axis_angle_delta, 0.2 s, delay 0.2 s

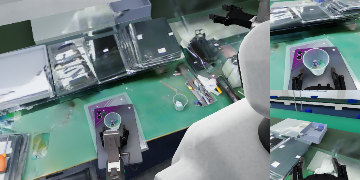R 469 -336 277, 93 26 -26, 27 -96 -2, 70. L 317 176 38, 87 -35 -34, -37 -93 0, 67. Camera -5 251 846, 47 -23 -85, -45 -89 0

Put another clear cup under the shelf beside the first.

left position: 2.1 -0.8 -0.3; rotation: -0.46 -0.85 -0.24 0.2; gripper: 6.2
